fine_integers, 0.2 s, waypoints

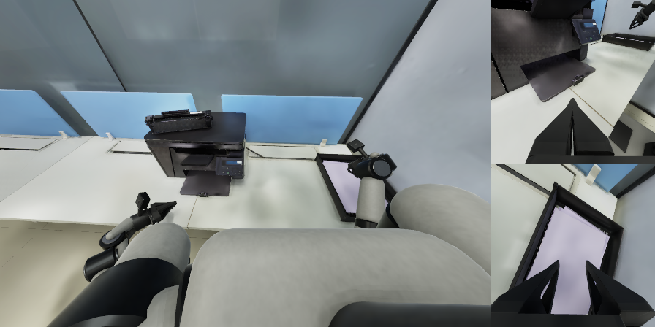R 481 -432 128, 56 -17 -81, 25 -90 37, 44. L 335 352 67, 69 -67 -26, -69 -72 1, 0. Base. Camera 61 60 584, 70 0 -71, 0 -100 0
48132,-43182,12812,26933,5116,7900,4383,33488,35188,6736,20294,-8148,15458,0,0,0,0

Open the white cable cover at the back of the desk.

49068,-40993,13324,27277,6078,7839,4498,33495,35180,6761,20300,-8162,15453,0,0,0,0
